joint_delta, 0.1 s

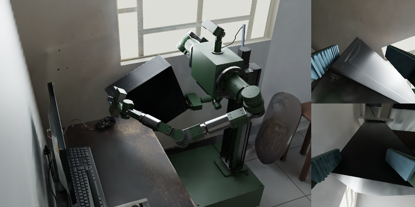R joints 41 -109 -55 -69 148 83 18, 28 -393 -158, 100 -7 2, 7 99 -8, 86. L joints 23 104 -21 -48 -130 35 11, 539 -256 116, 0 -99 -12, -43 -11 90, 86. Camera 871 1411 1201, -28 -78 -56, -94 34 0

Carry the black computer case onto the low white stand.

R501501501500496503489499 L501499502494501500497500
